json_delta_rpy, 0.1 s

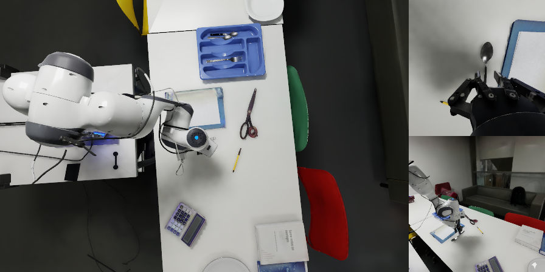R 486 -139 54, -1 0 -100, -14 99 0, 44. Camera 511 -181 1136, 1 6 -100, 100 -5 1

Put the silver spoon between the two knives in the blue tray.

{"arm": {"position": {"x": -0.3, "y": 0.4, "z": -5.8}, "grip": 0.50}}
